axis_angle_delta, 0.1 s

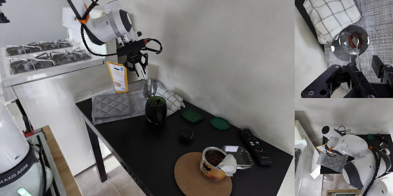R 592 204 165, 27 -21 -94, -77 54 -35, 35. Camera 112 -426 507, 54 65 -54, 77 -64 0

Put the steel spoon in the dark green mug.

position: 1.4 0.5 -1.6; rotation: 0.81 -0.59 0.00 0.9; gripper: 3.6
